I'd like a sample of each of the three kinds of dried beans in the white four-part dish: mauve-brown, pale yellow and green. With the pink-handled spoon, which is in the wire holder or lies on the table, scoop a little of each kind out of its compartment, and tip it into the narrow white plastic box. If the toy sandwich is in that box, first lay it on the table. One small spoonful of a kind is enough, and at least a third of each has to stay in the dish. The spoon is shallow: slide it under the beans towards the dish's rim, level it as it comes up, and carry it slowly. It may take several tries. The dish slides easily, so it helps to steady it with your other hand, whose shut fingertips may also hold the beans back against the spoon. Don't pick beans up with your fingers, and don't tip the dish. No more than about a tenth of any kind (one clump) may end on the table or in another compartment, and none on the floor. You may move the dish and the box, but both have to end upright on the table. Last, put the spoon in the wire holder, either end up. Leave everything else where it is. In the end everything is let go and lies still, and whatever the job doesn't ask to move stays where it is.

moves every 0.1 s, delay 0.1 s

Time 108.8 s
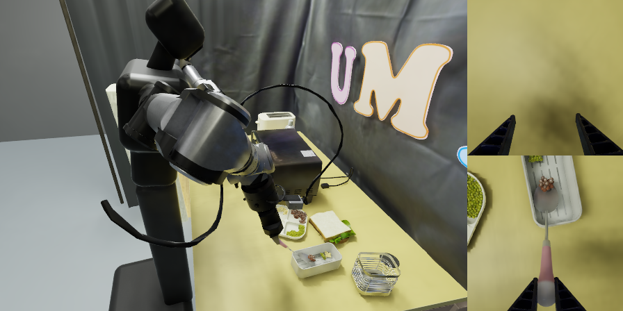C531 R534651376532595500510497401017e490540332 L483655546521594526578500437060e429550564

R521476500499501515490
R517464499499502509490
R511454498500502506490
R519456496501506502490
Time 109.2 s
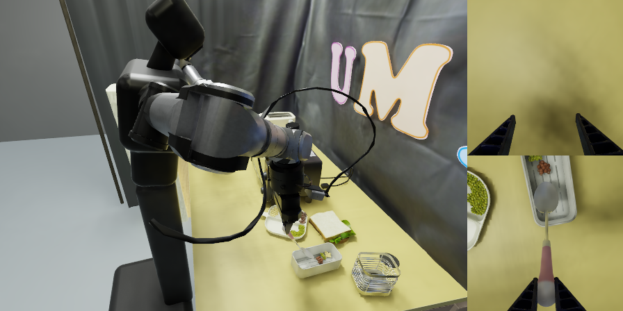C531 R540634376514599499508498400017e493537335 L483655546521594526578500437060e429550564

R529462493502511498490
R535468491502513497490
R539472490502514496490
R538484492502512497490
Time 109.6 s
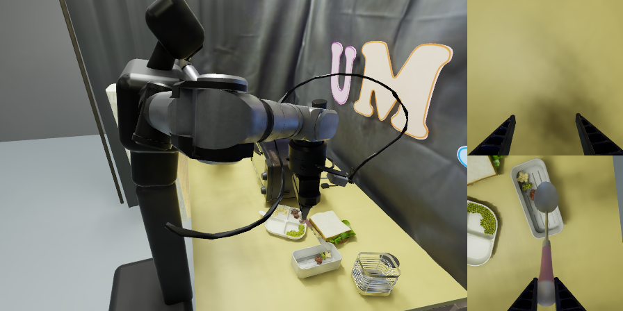C531 R552622373518598499492501400017e494535336 L483655546521594526578500437060e429550564

R535493492502510498490e513512507
R529498492501508498490e512513507
R516500495501505499490
R512501496501504500490
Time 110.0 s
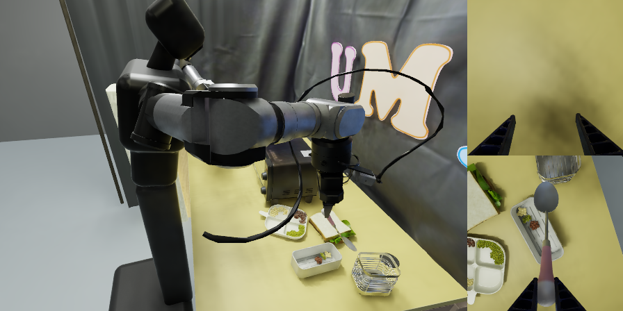C531 R564620370521598499480503402017e499539339 L483655546521594526578500437060e429550564

R515502495500504500490
R515502495500504499490
R512501496500503499490
R510501497500503499490
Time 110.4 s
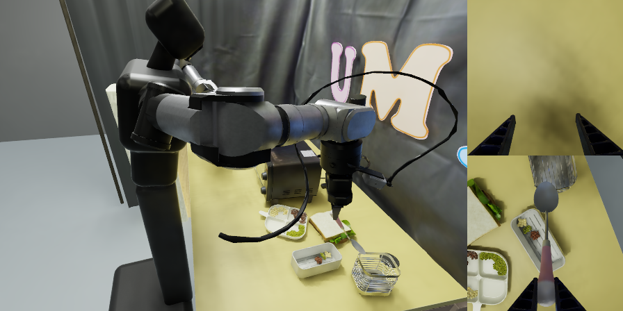C531 R569621369522598499476504403017e501540341 L483655546521594526578500437060e429550564

R508501498
R507501497501502500490
R507501497
R507502498500502500490
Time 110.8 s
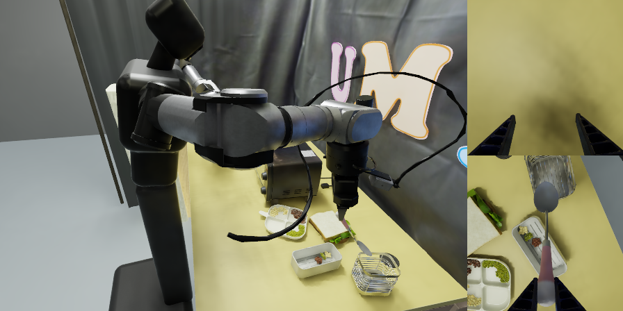C531 R573621368522598499473505404017e503541342 L483655546521594526578500437060e429550564

R506501499
R503501498
hold
hold
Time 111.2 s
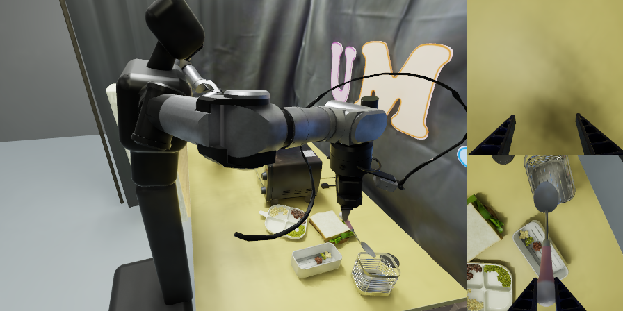C531 R574621368522597499472505404017e504542343 L483655546521594526578500437060e429550564

hold
R506514496500501500490
R512527493500501499490
R508523493
R508522496
